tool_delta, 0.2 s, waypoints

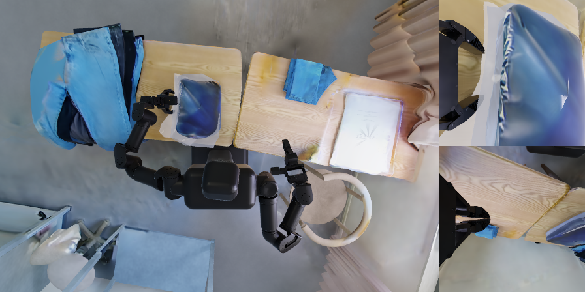R 369 1449 -171, -14 64 76, -11 -77 63, 0. L -276 1606 54, 43 91 -1, 0 -1 -100, 94. Camera 1600, 0 99 -13, 100 0 0

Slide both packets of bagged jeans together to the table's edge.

R500500500500500500500 L527491501497502508500
